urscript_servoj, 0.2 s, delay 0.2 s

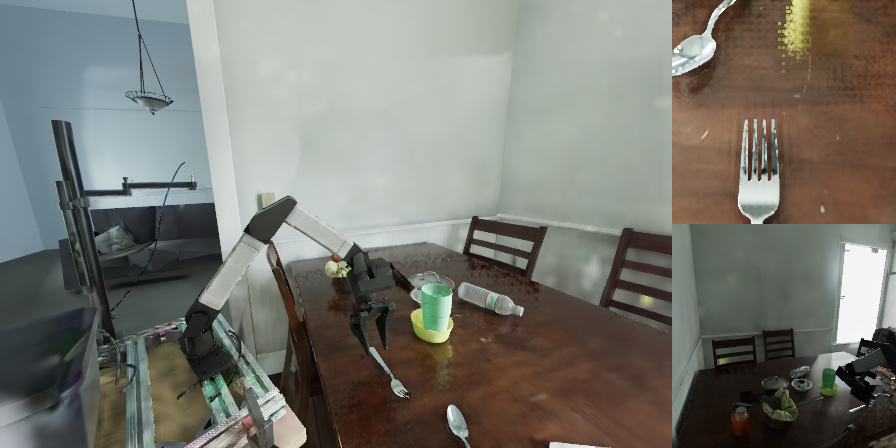R joints -33 129 90 -45 51 81, 304 -320 56, -36 -69 -63, -89 46 1, 46. Camera -122 -618 482, 70 69 -20, 70 -72 -4
servoj([-0.5734, 2.2463, 1.5627, -0.7780, 0.8853, 1.4152])
rq_move(98)

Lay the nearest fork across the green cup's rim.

servoj([-0.5877, 2.2784, 1.5707, -0.7252, 0.8976, 1.3740])
rq_move(97)
